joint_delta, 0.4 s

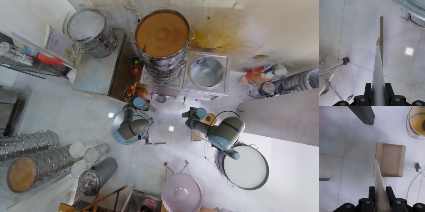R joints -210 -105 -129 -48 86 -131, -323 -607 97, 7 19 -98, 19 -97 -17, 19. L joints 129 -128 -144 26 80 113, -458 213 22, -41 -9 -91, 88 21 -42, 22. Camera -115 -9 1318, 11 11 -99, 18 -98 -9

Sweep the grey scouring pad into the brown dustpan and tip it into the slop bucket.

R287323472754556463482 L500500500500500500478
